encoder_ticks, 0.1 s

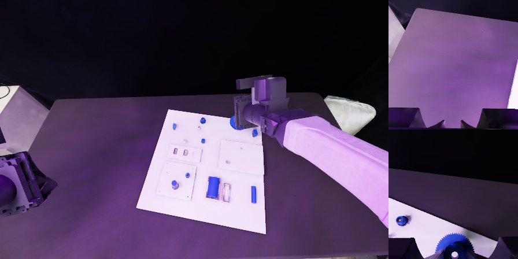R joints 6 117 85 -10 -1 0, 526 -193 76, 73 9 -67, 12 -99 0, 30. L joints 13 74 65 -40 3 3, 319 313 182, 65 9 -75, 14 -99 0, 24. Camera 210 -1 554, 52 -5 -85, -9 -100 0
2117,3380,3012,1932,2039,2043,30,2190,2888,2785,1594,2081,2085,24

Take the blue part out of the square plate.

2109,3395,2998,1942,2039,2041,0,2190,2888,2785,1594,2081,2085,25
